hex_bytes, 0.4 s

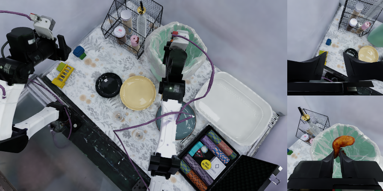R 121 685 376, 10 34 94, 99 2 -11, 17. L -342 663 376, 25 57 78, 96 -1 -29, 59. Camera 963, 0 97 24, 100 0 0

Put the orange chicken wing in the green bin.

77280489E7EC805800FFF8008008008008008005AA
